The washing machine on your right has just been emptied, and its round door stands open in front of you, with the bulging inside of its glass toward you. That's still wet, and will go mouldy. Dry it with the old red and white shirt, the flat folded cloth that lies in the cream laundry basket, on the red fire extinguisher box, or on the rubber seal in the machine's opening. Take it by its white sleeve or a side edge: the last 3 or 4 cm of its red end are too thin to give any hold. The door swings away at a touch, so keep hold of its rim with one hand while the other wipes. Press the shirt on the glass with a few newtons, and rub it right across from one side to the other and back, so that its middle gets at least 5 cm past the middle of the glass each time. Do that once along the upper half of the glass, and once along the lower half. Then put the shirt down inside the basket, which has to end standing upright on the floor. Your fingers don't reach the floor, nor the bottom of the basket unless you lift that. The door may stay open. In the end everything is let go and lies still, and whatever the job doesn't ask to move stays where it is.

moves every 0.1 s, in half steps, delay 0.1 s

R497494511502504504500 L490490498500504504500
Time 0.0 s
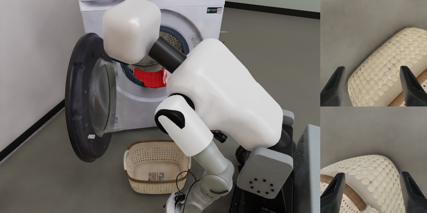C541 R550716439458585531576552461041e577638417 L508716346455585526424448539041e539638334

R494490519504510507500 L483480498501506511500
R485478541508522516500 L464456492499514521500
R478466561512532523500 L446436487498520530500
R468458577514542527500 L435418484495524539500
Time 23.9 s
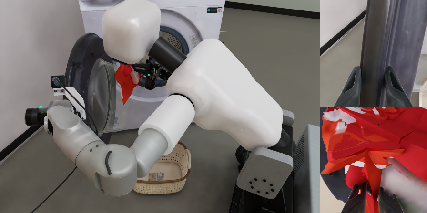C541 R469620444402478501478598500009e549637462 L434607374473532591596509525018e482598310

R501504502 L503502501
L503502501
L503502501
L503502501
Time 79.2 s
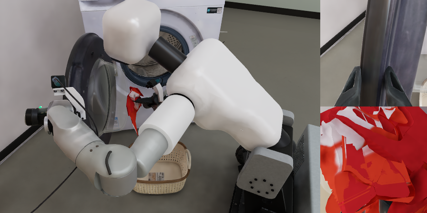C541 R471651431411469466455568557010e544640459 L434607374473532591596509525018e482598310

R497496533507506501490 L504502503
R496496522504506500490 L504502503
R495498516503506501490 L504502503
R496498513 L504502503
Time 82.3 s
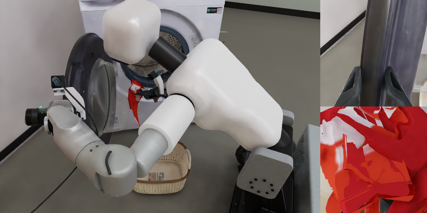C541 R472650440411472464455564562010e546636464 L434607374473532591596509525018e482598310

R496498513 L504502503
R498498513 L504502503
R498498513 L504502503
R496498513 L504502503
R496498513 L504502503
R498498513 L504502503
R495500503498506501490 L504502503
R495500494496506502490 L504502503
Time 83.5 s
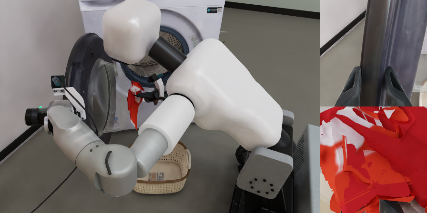C541 R472650436410469470457568560010e546638462 L434607374473532591596509526018e482598310

R500500500500500500490 L504502503
R500500500500500500490 L504502503
R497502499 L504502503
L504502503
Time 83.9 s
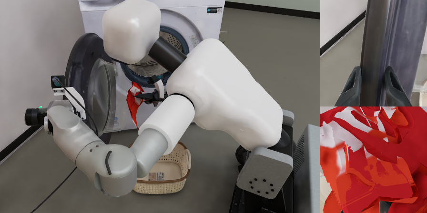C541 R472650436410468472457568559010e545639461 L434607374473532591596509525018e482598310

L504502503
L504502503
L504502503
L504502503
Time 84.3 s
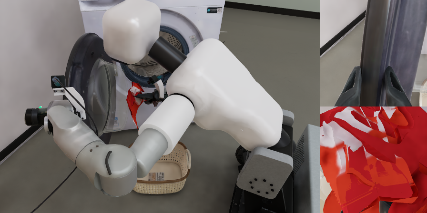C541 R472650436410468471457569559010e545639461 L434607374473532591596509525018e482598310

L504502503
L504502503
L504502503
L504502503
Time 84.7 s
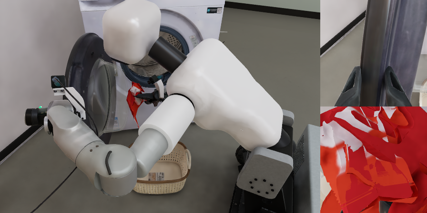C541 R472650437410468471457569559010e545639461 L434607374473532591596509525018e482598310

L504502503
L504502503
L504502503
L504502503
L504502503
L504502503
L504502503
L504502503
L504502503
L504502503
L504502503
L504502503
L504502503
L504502503
R500500500502498499490 L504502503
R498500501504496498490 L504502503
R496500488493496499490 L504502503
R496500475482498500490 L504502503
R496502462476498501490 L504502503
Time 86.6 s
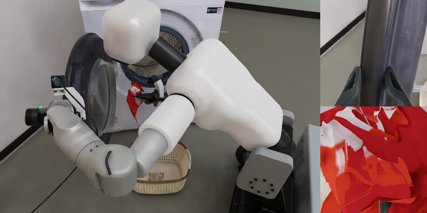C541 R472650436409467473458572555010e545640460 L434607374473532591596509525018e482598310

R497502454474498502490 L504502503
R495502455476498501490 L504502503
R495502455477498503490 L504502503
R496500453479498502490 L504502503
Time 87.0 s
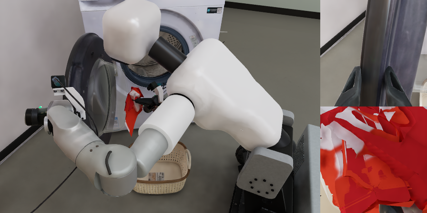C541 R471651430410462480457579544010e544643455 L434607374473532591596509525018e482598310

R496500453480496501490 L504502503
R497500463488496502490 L504502503
R496498471492498502490 L505502502
R497496481 L505502502
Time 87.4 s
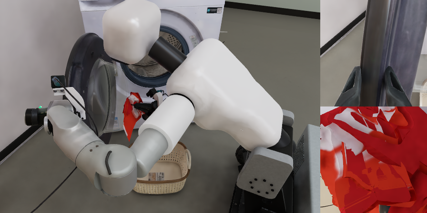C541 R471652423410459485457584533010e542646449 L434607374473532591596509526018e482598310

R498496488 L505502502
R499496489 L504502503
R499496489 L504502503
R500496491 L504502503
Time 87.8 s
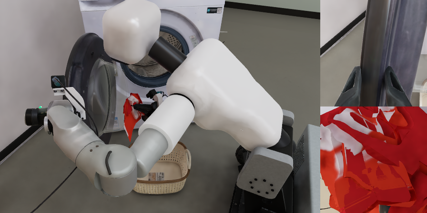C541 R470652422410459486457584533010e542646448 L434607374473532591596509526018e482598310

R500496491 L504502503
R500496491 L504502503
R500496491 L504502503
R500496491 L504502503
R500496491 L504502503
R500496491 L504502503
R500496491 L504502503
R500496491 L504502503
R498496483498496501490 L504502503
R498496474 L504502503
R497496463494496501490 L505502502
R496496457492496502490 L505502502
R495494455494498501490 L505502502
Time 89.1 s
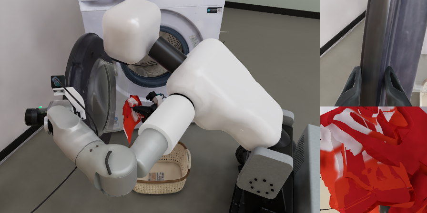C541 R470651418410459487457585530010e542647446 L434607374473532591596509526018e482598310

R495494455494498501490 L504502503
R500500500500500500490 L504502503
R500500500500500500490 L504502503
R499496489 L504502503
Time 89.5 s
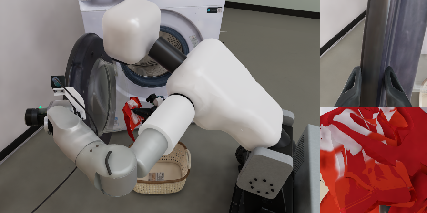C541 R470652416409459489458586529010e541648444 L434607374473532591596509525018e482598310

R501496493 L504502503
R499498494 L504502503
R499498494 L504502503
R500496496 L504502503
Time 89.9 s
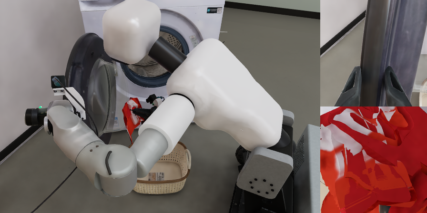C541 R470652416409459490458586529010e541648443 L434607374473532591596509525018e482598310

R500496496 L504502503
R500496496 L504502503
R500498496 L504502503
R501498497 L504502503
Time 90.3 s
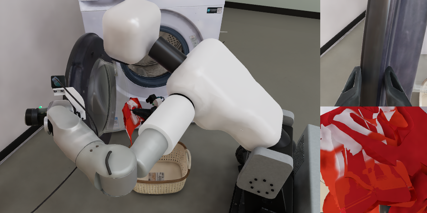C541 R470652416409459489458586529010e541648443 L434607374473532591596509525018e482598310

L504502503
L504502503
L504502503
L504502503
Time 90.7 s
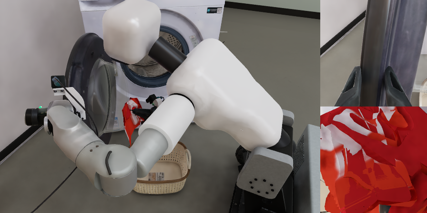C541 R470652415410459489457586528010e541648443 L434607374473532591596509525018e482598310

L504502503
L504502503
L504502503
L504502503
L504502503
L504502503
L504502503
L504502503
L504502503
L504502503
R497500499500498500490 L504502503
R497500499501494502490 L504502503
R496498488498496501490 L504502503
R496496479 L504502503
R496494471496500500490 L504502503
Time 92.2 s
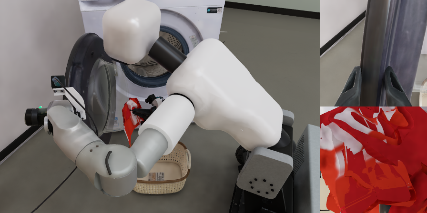C541 R470651414410458487456586527010e540648443 L434607374473532591596509525018e482598310

R497494468494498501490 L504502503
R496496466493498499490 L504502503
R496496466493500499490 L504502503
R495496464493500499490 L505502502
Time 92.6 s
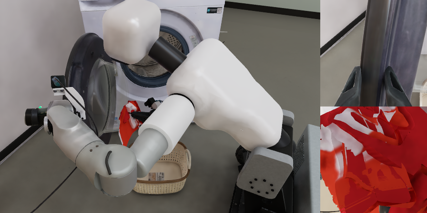C541 R469650409411457489455587523010e539649438 L434607374473532591596509526018e482598310

R497496463493500499490 L505502502
R496496466 L505502502
R496494466496498500490 L505502502
R497496472 L505502502
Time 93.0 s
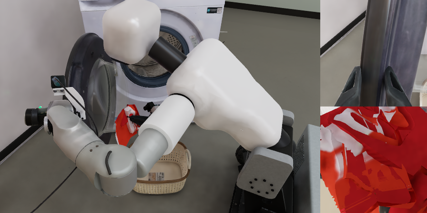C541 R469649402411456492455587519010e538650433 L434607374473532591596509526018e482598310

R498496479 L505502502
R497498490 L504502503
R497500495 L504502503
L504502503
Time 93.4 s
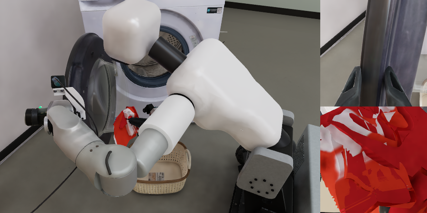C541 R469649399411456492455587518010e537650431 L434607374473532591596509526018e482598310

L504502503
L504502503
L504502503
L504502503
L504502503
L504502503
L504502503
L504502503
L504502503
L504502503
R509502500500500496490 L504502503
R516504501503498492490 L504502503
R535512507505496484490 L504502503
